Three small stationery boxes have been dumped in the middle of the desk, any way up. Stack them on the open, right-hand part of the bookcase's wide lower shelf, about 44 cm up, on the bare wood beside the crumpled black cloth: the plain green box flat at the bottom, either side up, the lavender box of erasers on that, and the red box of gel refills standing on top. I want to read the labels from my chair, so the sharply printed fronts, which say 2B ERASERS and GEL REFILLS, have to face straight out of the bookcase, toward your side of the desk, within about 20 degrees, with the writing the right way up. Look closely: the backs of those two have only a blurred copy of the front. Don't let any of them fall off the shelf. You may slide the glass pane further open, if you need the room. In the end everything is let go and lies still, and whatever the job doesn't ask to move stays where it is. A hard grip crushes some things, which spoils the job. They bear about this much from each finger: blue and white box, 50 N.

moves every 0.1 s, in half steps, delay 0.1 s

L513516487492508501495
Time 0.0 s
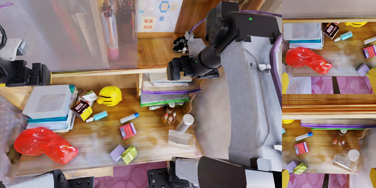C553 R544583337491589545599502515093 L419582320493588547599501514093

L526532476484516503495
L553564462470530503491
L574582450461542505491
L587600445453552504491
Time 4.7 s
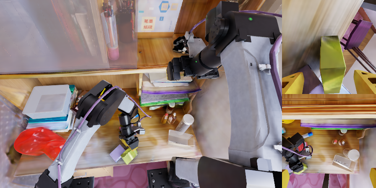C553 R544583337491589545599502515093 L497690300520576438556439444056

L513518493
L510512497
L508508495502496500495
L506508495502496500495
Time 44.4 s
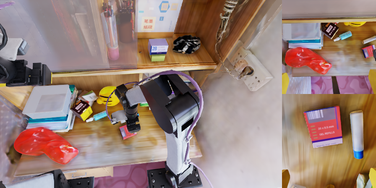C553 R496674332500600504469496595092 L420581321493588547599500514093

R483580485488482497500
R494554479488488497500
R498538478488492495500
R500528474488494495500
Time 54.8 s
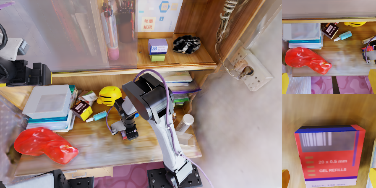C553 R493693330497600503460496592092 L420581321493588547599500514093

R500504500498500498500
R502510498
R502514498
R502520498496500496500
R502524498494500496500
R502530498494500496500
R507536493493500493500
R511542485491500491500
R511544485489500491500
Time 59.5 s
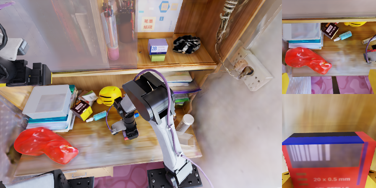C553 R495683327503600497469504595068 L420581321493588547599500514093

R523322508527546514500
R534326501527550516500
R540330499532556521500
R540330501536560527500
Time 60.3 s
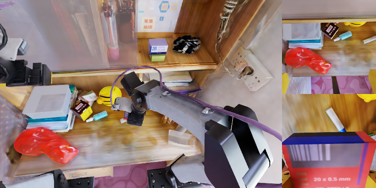C553 R503631326484594531522473594068 L420581321493588547599500514093

R530314531557562563500
R529306541562562569500
R530292553568560576500
R529276563574560580500
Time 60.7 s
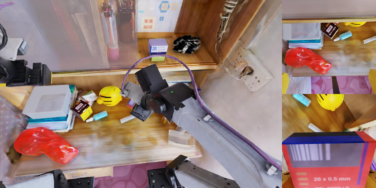C553 R508611327474580554555466576068 L420581321493588547599500514093

R530258573583558585500
R533242579591556590500
R541234584597552590500
R549226586601550591500
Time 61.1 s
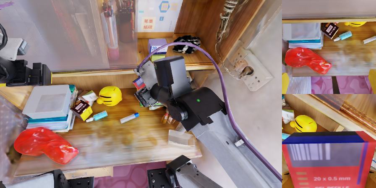C553 R514589335472555579583473548068 L420581321493588547599500514093

R554250593596546580500
R556272597590542572500
R550312595578534557500
R541340588569526544500
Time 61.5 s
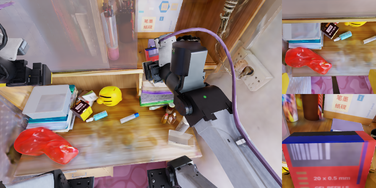C553 R521573351481528594597489522068 L420581321493588547599500514093

R529360565560518531500
R522362546556512523500
R518356522555508519500
R519358508553506516500
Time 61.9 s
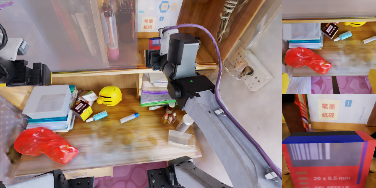C553 R522574362486525596599495516068 L420581321493588547599500514093

R516364495549506514500
R515368493547504512500
R513372493547504512500
R513374493547504512500
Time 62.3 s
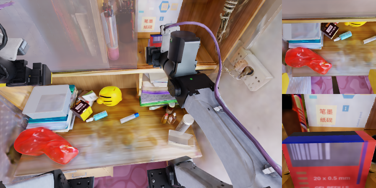C553 R523572362486522597599496515068 L420581321493588547599500514093

R513384491543504510500
R511398489537504509500
R509418491532502507500
R506444497524502506500
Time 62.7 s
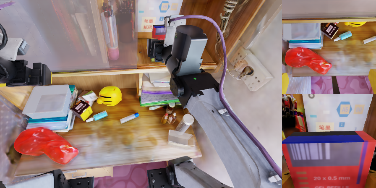C553 R524561361487509599599498514068 L420581321493588547599500514093

R502470502514502503500
R500488504508500501500
R498496504
R498504504
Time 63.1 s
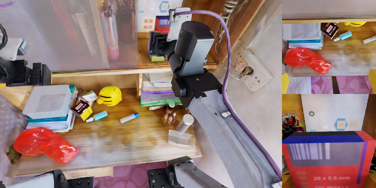C553 R524556361487502599599499513068 L420581321493588547599500514093

R498510502
R498512502
R498514502
R498514502
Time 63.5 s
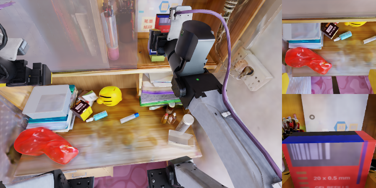C553 R524555361487501599599499513068 L420581321493588547599500514093

R498514502
R498514502
R498514502
R498514502
R498512502
R498508502
R498506502
R498506502
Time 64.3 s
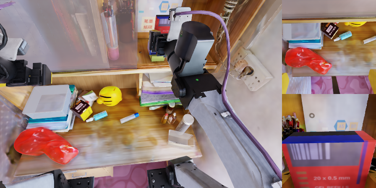C553 R524556361487501599599499513068 L420581321493588547599500514093

R495504514
R494500526502498500500
R493502540
R494492548
R494480550508498503500
R494470550512498503500
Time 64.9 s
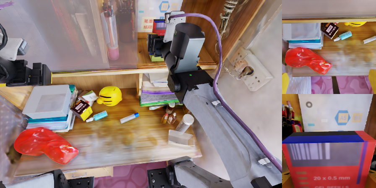C553 R523564369488508599599498512068 L420581321493588547599500514093

R492458544516498503500
R495452540518498503500
R496462526516498503500
R499472514516500503500
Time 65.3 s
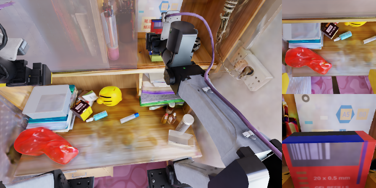C553 R523565375487507599599498513068 L420581321493588547599500514093

R500480504514500503500
R500492502512500503500
R500506502506500501500
R500506502
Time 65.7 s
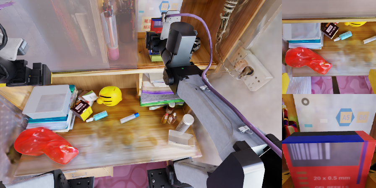C553 R523566376487504599599498513068 L420581321493588547599500514093

R500504502
R500506502
R500506502
R500506502
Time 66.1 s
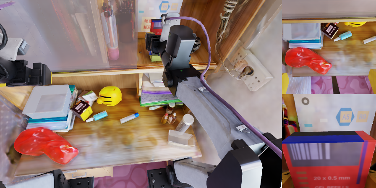C553 R523566376487502599599499513068 L420581321493588547599500514093

R500506502498500500525
R500506500498500500525
R500508500498500500515
R500510500
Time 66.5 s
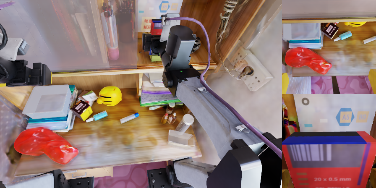C553 R523566376487502599599499513092 L420581321493588547599500514093

R501510488496500500500
R504506474
R508506454494500498500
R512504433494502498500
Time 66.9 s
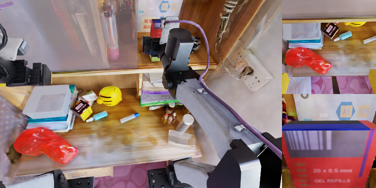C553 R523569374487505599599498513092 L420581321493588547599500514093

R516500401494502498500
R520506379492504497500
R519502369494504498500
R513498373498502500500
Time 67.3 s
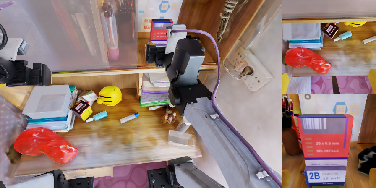C553 R526567357488503599599499512092 L420581321493588547599500514093

R508500400498500500500
R504506428496500500500
R503516464492500497500
R499524484490502497500
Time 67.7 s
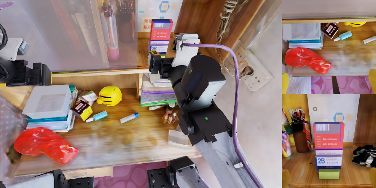C553 R527562343486497599599499514092 L420581321493588547599500514093

R501524494490502497500
R500520496490502497500
R501514494492502497500
R501512494494502498500
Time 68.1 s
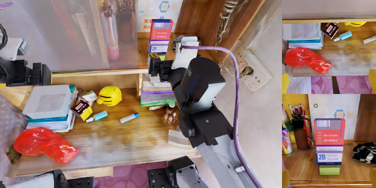C553 R527565343486500599599499514092 L420581321493588547599500514093

R501506494
R502500496
R502498496
R502496498
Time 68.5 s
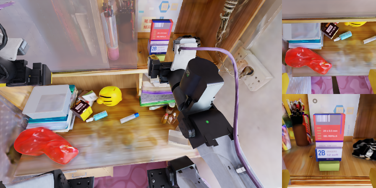C553 R527566343487503599599498513092 L420581321493588547599500514093

R500496498
R500496500
hold
hold
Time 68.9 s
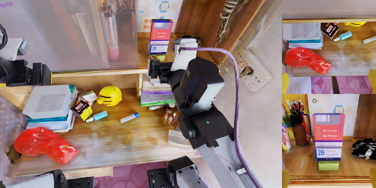C553 R527566342487503599599498513092 L420581321493588547599500514093

hold
hold
hold
hold
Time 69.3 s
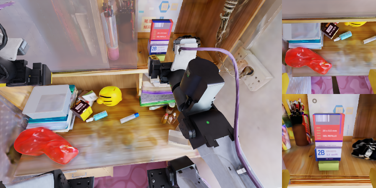C553 R527566342487503599599498513092 L420581321493588547599500514093

hold
hold
hold
hold
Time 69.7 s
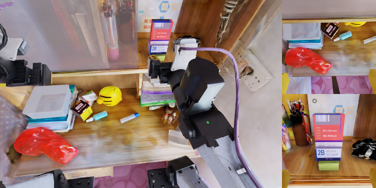C553 R527566342487503599599498513092 L420581321493588547599500514093

hold
hold
hold
hold
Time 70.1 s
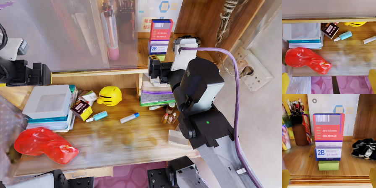C553 R527566342487503599599498513092 L420581321493588547599500514093

done
